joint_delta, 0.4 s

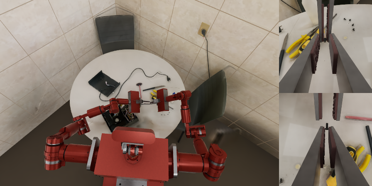R joints 143 -89 -103 -73 42 101 -76, 470 -102 89, 20 54 -82, 94 12 31, 5. L joints -122 -88 156 -90 -36 40 27, 462 -71 101, 26 -84 -48, -95 -13 -30, 13. Camera -119 -17 1225, 51 2 -86, 7 -100 3

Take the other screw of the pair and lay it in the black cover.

R504500501503500500499495 L526469453505503539545498
